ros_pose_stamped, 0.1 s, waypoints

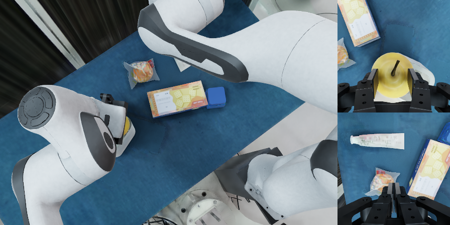R 522 -165 292, -1 0 -100, -100 -2 1, 1. L 369 96 307, -3 -20 -98, -76 64 -11, 37. Camera 184 41 1075, 17 -11 -98, -53 -85 0
right_pose: {position: {x: 0.5217, y: -0.1655, z: 0.2921}, orientation: {x: 0.713, y: -0.701, z: -0.003, w: 0.002}}
right_gripper: {position: 0.0012}
left_pose: {position: {x: 0.3689, y: 0.0963, z: 0.3068}, orientation: {x: 0.418, y: -0.903, z: 0.087, w: 0.054}}
left_gripper: {position: 0.0366}

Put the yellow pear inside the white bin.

right_pose: {position: {x: 0.5216, y: -0.1655, z: 0.2924}, orientation: {x: 0.712, y: -0.702, z: -0.002, w: 0.001}}
right_gripper: {position: 0.0000}
left_pose: {position: {x: 0.3940, y: 0.1290, z: 0.2969}, orientation: {x: 0.242, y: -0.967, z: 0.022, w: 0.076}}
left_gripper: {position: 0.0000}
